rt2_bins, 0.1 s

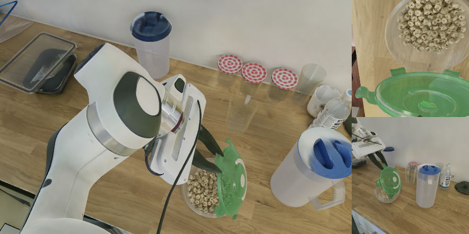R 407 19 245, 7 -68 -73, 99 11 0, 33. Camera 144 13 806, 51 19 -84, 35 -94 0

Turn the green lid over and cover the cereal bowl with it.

0 126 139 120 112 126 128 255
